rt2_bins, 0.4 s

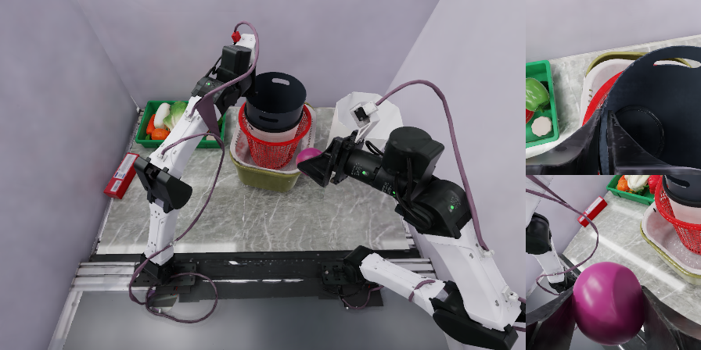R 178 -114 424, 65 72 -25, 58 -68 -45, 61. L 519 31 352, 89 -22 -40, -21 -97 7, 8. Camera -124 6 864, 51 -2 -86, -1 -100 2

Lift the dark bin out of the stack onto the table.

0 128 128 128 128 128 128 195 125 132 141 124 122 129 255
